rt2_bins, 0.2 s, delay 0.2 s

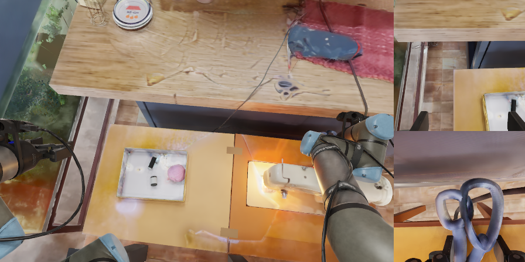R 553 -575 18, 12 0 -99, -4 -100 0, 47. L 384 320 350, 54 -2 -84, -3 -100 0, 87. Camera 220 -114 985, 34 8 -94, 10 -99 -4

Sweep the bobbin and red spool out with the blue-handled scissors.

0 131 140 128 128 128 127 236 128 128 128 128 128 128 0
